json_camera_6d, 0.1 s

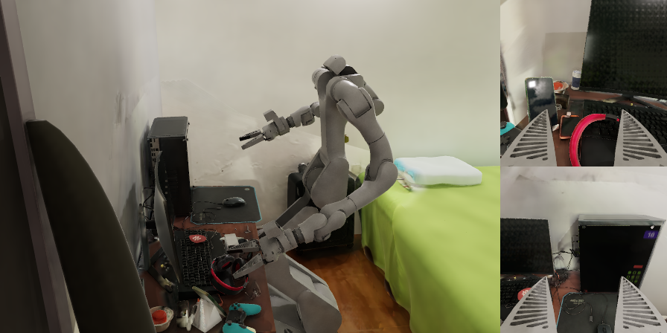R -37 -115 2146, -92 40 6, -10 -37 93, 119. L -62 345 1575, -92 39 -1, -21 -48 85, 119. Camera 1007, 0 -94 -34
{"right": {"position": [-0.037, -0.115, 2.146], "rotation": [-0.390, -0.841, -0.375, -0.102, -0.365, 0.925], "gripper": 0.119}, "left": {"position": [-0.062, 0.345, 1.575], "rotation": [-0.325, -0.790, -0.520, -0.208, -0.476, 0.854], "gripper": 0.119}}

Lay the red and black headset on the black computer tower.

{"right": {"position": [-0.037, -0.115, 2.146], "rotation": [-0.390, -0.841, -0.375, -0.102, -0.365, 0.925], "gripper": 0.119}, "left": {"position": [-0.067, 0.374, 1.575], "rotation": [-0.398, -0.825, -0.402, -0.128, -0.384, 0.914], "gripper": 0.119}}
